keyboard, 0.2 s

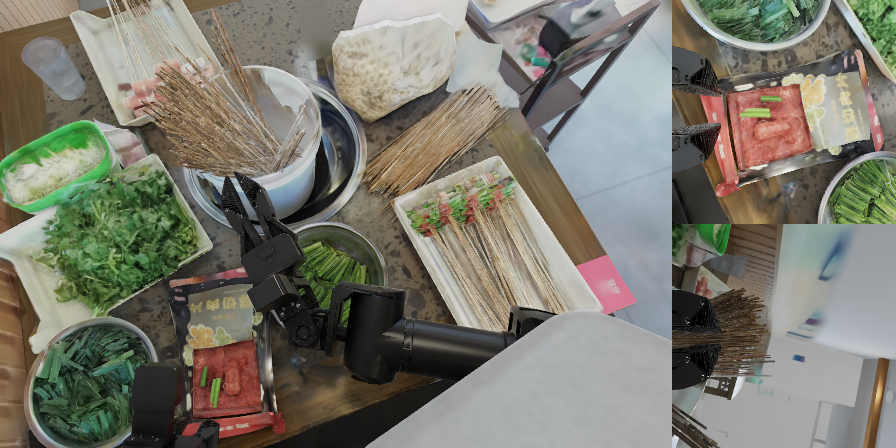R -156 638 338, -47 -15 87, 87 -25 43, 10. L -209 756 -7, -3 95 31, 100 5 -7, 26. Camera 875, 0 92 38, 100 0 0

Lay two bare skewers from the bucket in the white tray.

R> x10
